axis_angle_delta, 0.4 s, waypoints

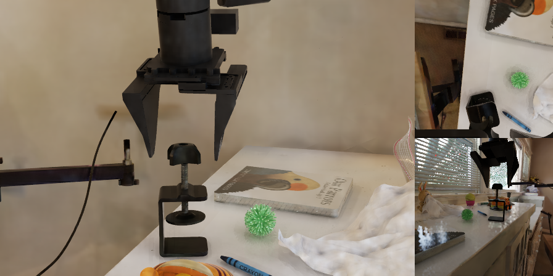R 392 97 122, 5 25 -97, 98 -19 0, 72. Camera 421 -465 253, 0 98 -21, 100 0 0

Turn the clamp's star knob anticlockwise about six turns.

position: -0.2 0.1 0.2; rotation: -0.02 0.05 -1.00 57.0; gripper: 7.1
